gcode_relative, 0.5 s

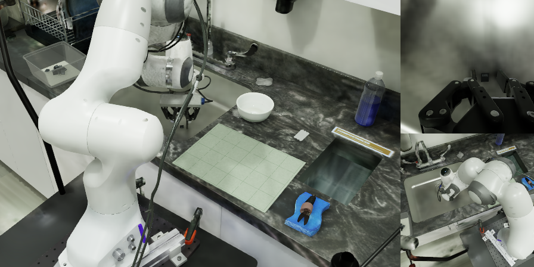R 537 213 -136, -2 -2 -100, -53 85 -1, 41. Camera -439 -544 830, 64 44 -63, 57 -82 1

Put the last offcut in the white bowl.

G91 G1 X-0.1 Y-0.4 Z0.7 A0.0 B0.0 C0.0 S39.7
